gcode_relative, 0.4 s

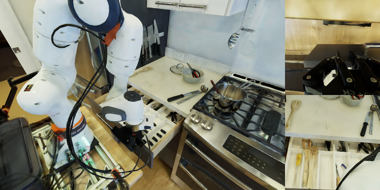R 207 -196 -50, 0 -1 -100, 2 100 -1, 28. Camera -77 -525 638, 56 55 -62, 69 -72 -1

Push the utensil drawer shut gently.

G91 G1 X56.4 Y-0.7 Z-0.2 A0.0 B0.1 C0.0 S28.1
